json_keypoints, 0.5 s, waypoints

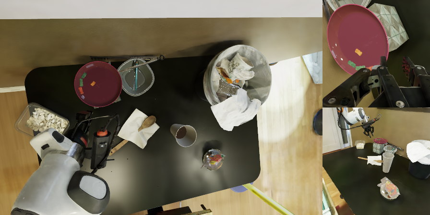R 700 263 215, 46 -13 -88, -85 22 -47, 30. Camera 760 121 840, -6 -20 -98, -5 -98 21
{"arm": {"points": [645.6, 279.2, 320.3, 721.5, 257.5, 226.6, 678.8, 268.7, 202.8]}}

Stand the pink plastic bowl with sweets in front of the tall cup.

{"arm": {"points": [683.0, 273.1, 256.7, 759.0, 254.4, 162.4, 716.6, 265.3, 139.1]}}
